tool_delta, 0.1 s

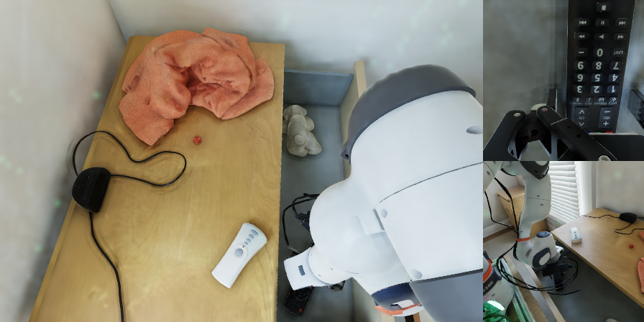R 180 888 109, 0 100 0, 87 0 -50, 74. Camera 671, 0 89 46, 100 0 0

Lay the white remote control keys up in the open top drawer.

R501499470500500500499
